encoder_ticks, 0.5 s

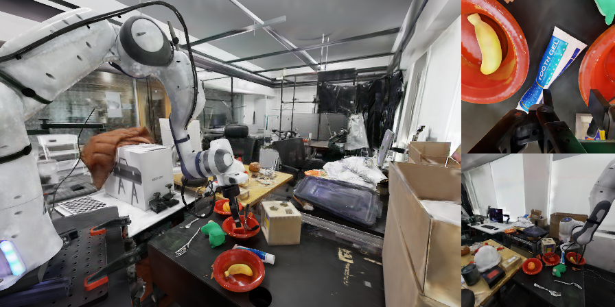R joints 7 48 -8 -112 -35 163 69, 594 -24 127, 7 -25 -96, 59 79 -16, 40. Camera 179 -564 558, 56 80 -20, 82 -57 0
2130,2594,1951,771,1654,3900,2835,40

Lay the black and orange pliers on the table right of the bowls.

2207,2631,1948,882,1619,3815,2790,40
